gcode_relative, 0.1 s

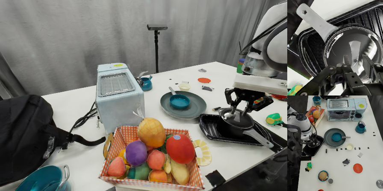R 471 12 111, 0 0 -100, 95 31 0, 30. Camera 413 511 434, 68 -50 -53, -62 -79 -6

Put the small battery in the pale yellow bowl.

G91 G1 X1.2 Y-0.9 Z7.5 A0.0 B0.0 C0.0 S29.6
